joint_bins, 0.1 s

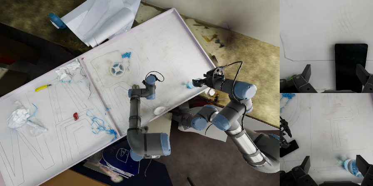R joints -72 -54 -112 -76 82 14, 375 -365 412, 48 1 -88, 1 -100 0, 87. L joints -113 -118 -98 -54 90 36, 515 -56 41, -1 0 -100, -86 -51 1, 87. Camera 376 98 1149, 10 -4 -99, -41 -91 -1

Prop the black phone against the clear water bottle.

128 128 128 128 128 128 254 127 130 124 131 128 126 255
